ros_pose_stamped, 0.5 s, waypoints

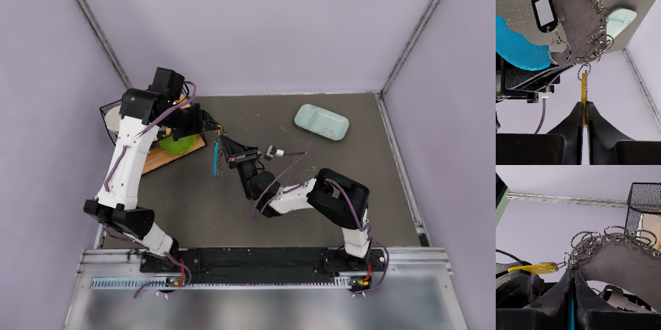R 309 105 280, 91 29 31, 26 20 -95, 2. L 308 131 341, 34 -39 -86, 94 9 33, 4. Camera -165 16 960, 49 3 -87, 0 -100 -3
right_pose: {position: {x: 0.3094, y: 0.1054, z: 0.2803}, orientation: {x: -0.456, y: 0.373, z: -0.441, w: 0.678}}
right_gripper: {position: 0.0019}
left_pose: {position: {x: 0.3076, y: 0.1310, z: 0.3409}, orientation: {x: 0.674, y: 0.689, z: -0.019, w: 0.266}}
left_gripper: {position: 0.0039}

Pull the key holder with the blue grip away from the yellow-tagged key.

right_pose: {position: {x: 0.3137, y: 0.1096, z: 0.2812}, orientation: {x: -0.463, y: 0.395, z: -0.486, w: 0.628}}
right_gripper: {position: 0.0000}
left_pose: {position: {x: 0.3160, y: 0.1418, z: 0.3366}, orientation: {x: 0.664, y: 0.673, z: -0.054, w: 0.322}}
left_gripper: {position: 0.0001}
